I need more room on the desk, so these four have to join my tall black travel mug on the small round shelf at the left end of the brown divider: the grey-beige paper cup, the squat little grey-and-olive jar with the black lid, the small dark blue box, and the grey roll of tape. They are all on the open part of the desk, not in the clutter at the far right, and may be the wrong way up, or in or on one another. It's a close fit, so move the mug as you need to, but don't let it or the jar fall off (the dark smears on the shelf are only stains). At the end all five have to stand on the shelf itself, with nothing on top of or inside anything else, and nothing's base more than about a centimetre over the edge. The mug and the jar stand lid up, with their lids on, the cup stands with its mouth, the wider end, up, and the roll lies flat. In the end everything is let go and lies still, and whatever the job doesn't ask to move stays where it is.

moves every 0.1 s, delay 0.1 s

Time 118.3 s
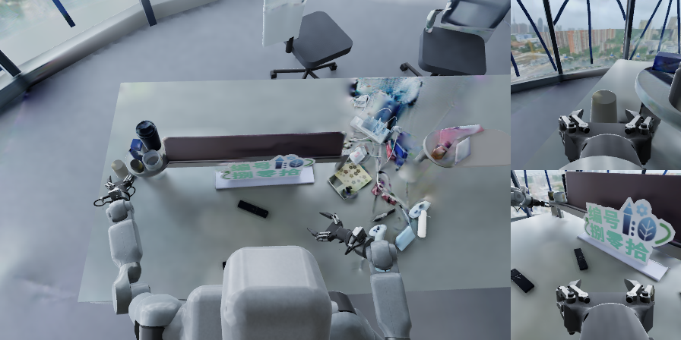C564 R564809336439558554566500575089e611760203 L340832402462542583591500541088e402778263

L490514524
L491511524
L493513517
L495512511
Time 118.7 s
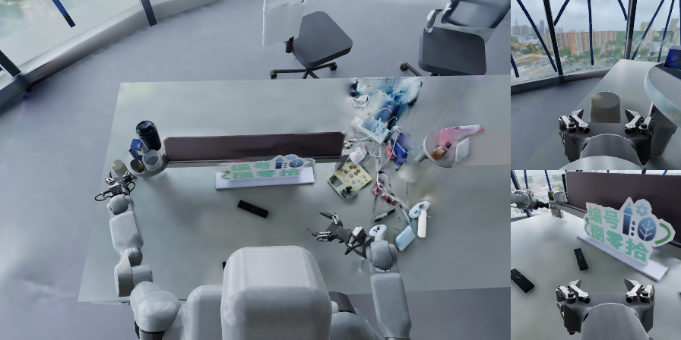C564 R564809336439558554566500575089e611760203 L336836411462541583591500542088e403773275

L497510509
L499506505500501500463
L501503502500501500463
L501502500500500500474
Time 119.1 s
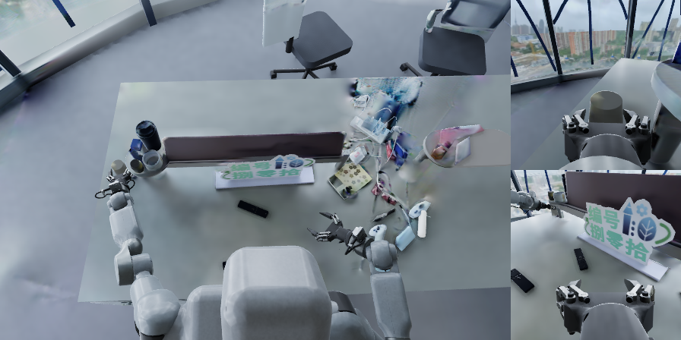C564 R564809336439558554566500575089e611760203 L335838413462541583591500541064e403770281

L502501500500500500488
L502501500500500500488
L502501500500501500488
L501492497
